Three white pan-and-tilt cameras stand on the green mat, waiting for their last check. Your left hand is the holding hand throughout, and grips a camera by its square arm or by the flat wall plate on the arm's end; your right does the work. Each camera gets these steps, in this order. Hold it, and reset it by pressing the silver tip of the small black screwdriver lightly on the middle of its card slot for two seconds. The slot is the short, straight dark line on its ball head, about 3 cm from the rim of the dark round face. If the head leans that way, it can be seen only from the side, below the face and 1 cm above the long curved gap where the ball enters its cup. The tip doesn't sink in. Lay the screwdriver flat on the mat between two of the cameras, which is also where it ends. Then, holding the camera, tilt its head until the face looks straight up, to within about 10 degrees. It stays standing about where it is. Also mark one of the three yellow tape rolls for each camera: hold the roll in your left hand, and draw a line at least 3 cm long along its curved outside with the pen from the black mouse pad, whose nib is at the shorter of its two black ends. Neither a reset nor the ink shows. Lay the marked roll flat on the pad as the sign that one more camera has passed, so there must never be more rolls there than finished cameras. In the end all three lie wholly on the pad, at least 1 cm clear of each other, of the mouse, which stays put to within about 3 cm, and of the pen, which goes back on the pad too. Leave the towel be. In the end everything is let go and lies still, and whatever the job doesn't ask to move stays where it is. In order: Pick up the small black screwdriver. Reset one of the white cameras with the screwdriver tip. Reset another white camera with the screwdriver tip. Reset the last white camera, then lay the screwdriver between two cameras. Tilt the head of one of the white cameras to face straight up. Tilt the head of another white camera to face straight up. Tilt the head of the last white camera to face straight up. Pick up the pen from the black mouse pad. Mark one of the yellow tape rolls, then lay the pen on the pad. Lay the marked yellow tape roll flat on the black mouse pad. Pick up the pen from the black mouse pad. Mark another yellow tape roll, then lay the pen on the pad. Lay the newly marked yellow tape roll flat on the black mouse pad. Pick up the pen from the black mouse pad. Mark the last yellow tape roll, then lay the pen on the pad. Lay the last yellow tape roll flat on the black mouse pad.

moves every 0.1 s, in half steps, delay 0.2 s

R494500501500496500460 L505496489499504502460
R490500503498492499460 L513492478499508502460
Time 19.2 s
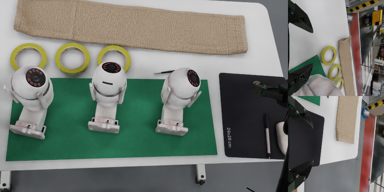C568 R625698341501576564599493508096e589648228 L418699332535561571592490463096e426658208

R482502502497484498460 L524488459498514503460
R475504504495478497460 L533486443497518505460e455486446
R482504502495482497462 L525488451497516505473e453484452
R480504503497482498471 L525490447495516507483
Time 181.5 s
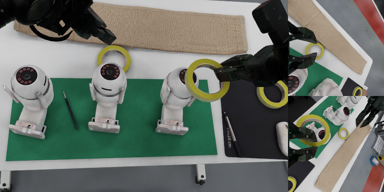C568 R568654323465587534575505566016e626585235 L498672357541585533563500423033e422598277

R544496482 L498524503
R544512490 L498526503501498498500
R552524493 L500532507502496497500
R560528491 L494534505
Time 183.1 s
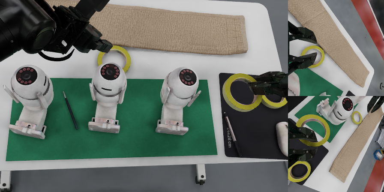C568 R601679328468587537577502563016e628588229 L496691362540581542572501431033e422610274

R524544515500502500490 L503514502502496497500
R531550522 L504516505502494497500
R539564518500502497490 L500524503502492497500
R522542511 L500514503502494497500e503520492
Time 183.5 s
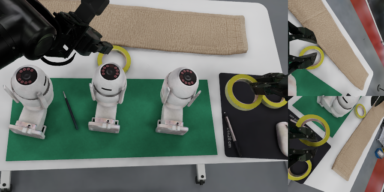C568 R607689332469587538578501562016e626592233 L496694363540580545575500433033e422613273

R516544509 L503514500501496498500
R520548514 L503512502501496498500
R520556507 L503514502502496497500
R511536505500502500490 L502510501
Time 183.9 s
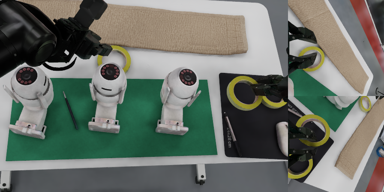C568 R612698335470587538579500562016e624596237 L496697363539579547577501436033e423616271

R505528503 L500508500501496498500
R502528504 L500504503
R499528502e491524506 L502504501
R499524502e493522503 L502504501
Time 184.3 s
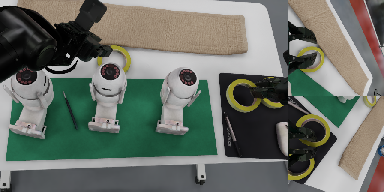C568 R614705336470587538579500561016e622600240 L496699364539578549578501438033e423617271

R499516504 L504504501
R500512503 L506502499
R498510503 L504504498501498498500
R498512503 L503508500
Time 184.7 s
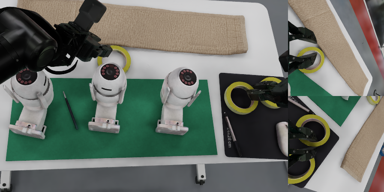C568 R614709335470588538579500561016e621603241 L495699364539578550578501438033e423618270

R498514503 L501510498501496498500
R499510502 L502504501
R497506500 L504502498
hold
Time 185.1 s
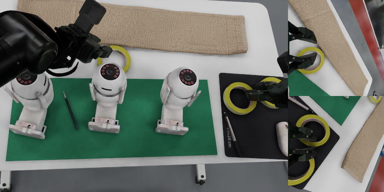C568 R614711336470587538579500561016e620605241 L495701364538577551580501440033e423619270

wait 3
R502500501
hold
R503500502
hold
R503498502500500500514
